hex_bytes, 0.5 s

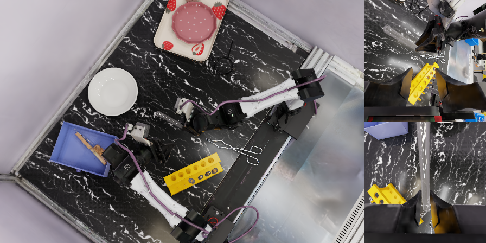R 3 1336 235, -76 64 12, 31 21 93, 17. L -64 1238 158, 57 43 70, 78 -56 -29, 52. Camera 1494, 0 98 19, 100 0 0

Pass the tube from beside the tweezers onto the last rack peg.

7EF89B6349288D7667F849447BAA3D7997A0657652
